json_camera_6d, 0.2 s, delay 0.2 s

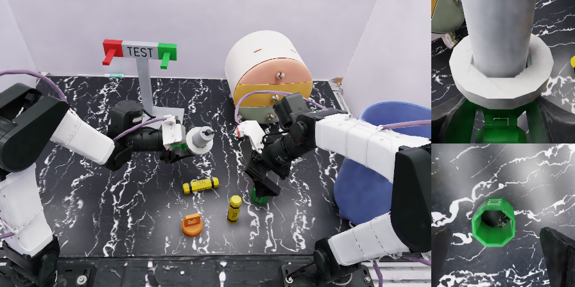R 118 88 797, -54 43 72, 33 -67 66, 86. L -64 2 839, 94 0 34, 9 96 -25, 46. Camera 708, 6 -69 -72
{"right": {"position": [0.118, 0.088, 0.797], "rotation": [-0.770, -0.598, -0.222, 0.333, -0.673, 0.661], "gripper": 0.086}, "left": {"position": [-0.064, 0.002, 0.839], "rotation": [0.330, -0.268, -0.905, 0.087, 0.963, -0.254], "gripper": 0.046}}

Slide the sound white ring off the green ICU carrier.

{"right": {"position": [0.065, 0.022, 0.775], "rotation": [-0.725, -0.406, -0.557, 0.086, -0.855, 0.511], "gripper": 0.087}, "left": {"position": [-0.065, 0.000, 0.840], "rotation": [0.332, -0.270, -0.904, 0.094, 0.963, -0.253], "gripper": 0.035}}
